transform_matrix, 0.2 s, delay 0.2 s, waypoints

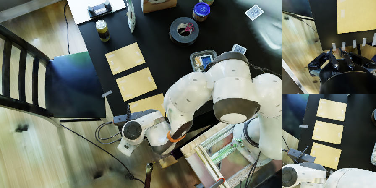R 271 463 36, -1 1 -100, -34 -94 -1, 31. Camera 152 485 1383, 22 -12 -97, -54 -84 -1
matrix: 0.941 -0.339 -0.012 0.271 -0.339 -0.941 0.013 0.463 -0.016 -0.008 -1.000 0.036; gripper: 0.031

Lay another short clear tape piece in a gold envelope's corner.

matrix: 0.972 -0.235 -0.002 0.270 -0.235 -0.972 -0.004 0.463 -0.001 0.005 -1.000 0.021
